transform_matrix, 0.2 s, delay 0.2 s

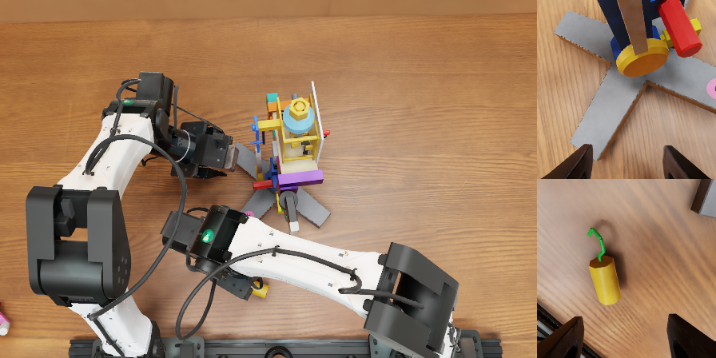R 145 63 96, -2 -12 -99, 86 -50 5, 55. L 351 115 98, 3 -64 -77, -96 19 -19, 45. Camera 21 36 913, 34 -1 -94, -2 -100 0
right matrix: 0.505 0.863 -0.018 0.145 0.856 -0.503 -0.120 0.063 -0.112 0.046 -0.993 0.096; gripper: 0.055
left matrix: -0.271 -0.962 0.026 0.351 -0.747 0.193 -0.637 0.115 0.608 -0.192 -0.771 0.098; gripper: 0.045

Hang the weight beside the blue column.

right matrix: 0.426 0.900 -0.092 0.132 0.876 -0.436 -0.209 0.054 -0.228 0.008 -0.974 0.076
